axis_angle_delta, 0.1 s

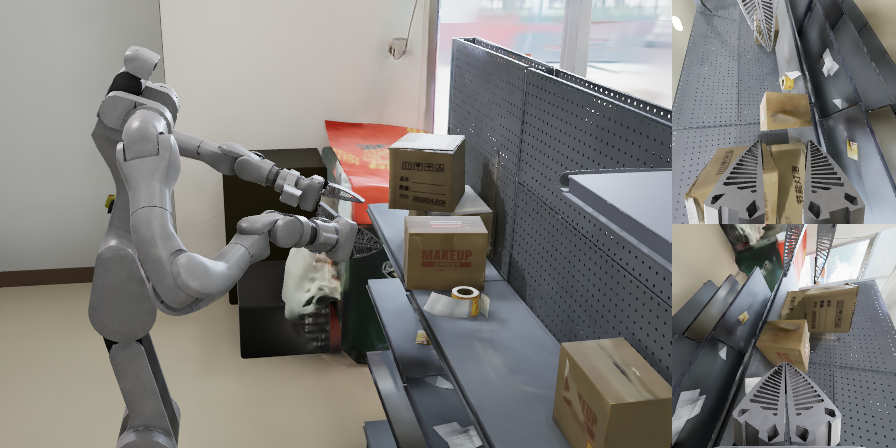R 393 15 170, 76 53 -37, 30 21 93, 0. L 376 274 166, 86 -39 -34, -31 14 -94, 79. Base. Camera 68 -1728 875, 12 93 -34, 99 -13 0

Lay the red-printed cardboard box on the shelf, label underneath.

left gripper: 8.0
base: 1.0 0.0 0.0
